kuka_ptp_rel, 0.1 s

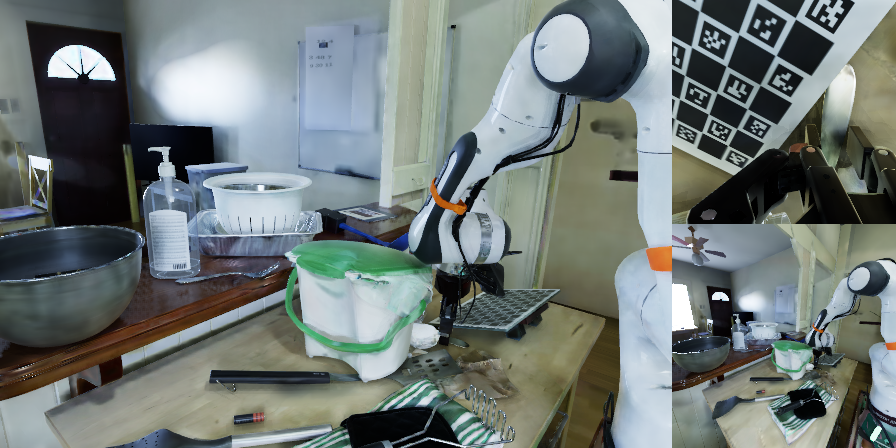R joints 29 10 -52 -149 23 158 -68, 402 -202 13, 6 -1 -100, -40 91 -4, 28. Camera 7 617 518, 64 -72 -27, -74 -67 2

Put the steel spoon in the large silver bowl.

PTP_REL {A1 -0.11, A2 0.13, A3 0.18, A4 -0.03, A5 0.18, A6 0.09, A7 -0.19}
GRIP(22.6)
